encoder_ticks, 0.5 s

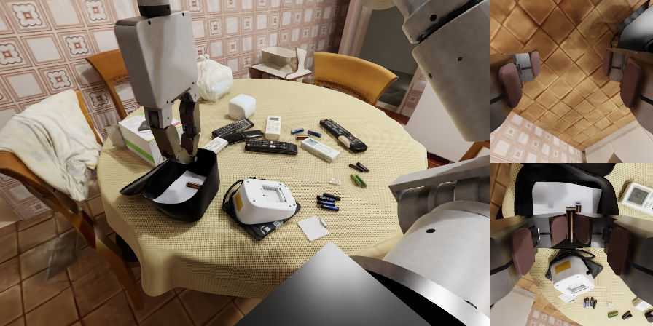R joints 40 89 132 39 -32 99 -10, 469 -191 123, 0 -1 -100, 54 -84 1, 17. L joints -149 -74 112 -107 -69 149 -22, 439 433 -68, -8 -3 -100, -67 -74 7, 102. Torso joints 24. Base. Head -38 39. Camera 44 -36 451, 62 -48 -63, -61 -79 0
2505,3066,3555,2487,1685,3178,1932,17,358,1206,3327,834,1262,3741,1800,102,24,0,0,2048,1620,2489

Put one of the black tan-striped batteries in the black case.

2503,3053,3550,2540,1685,3131,1947,17,358,1206,3327,834,1262,3741,1800,102,24,0,0,2048,1621,2489
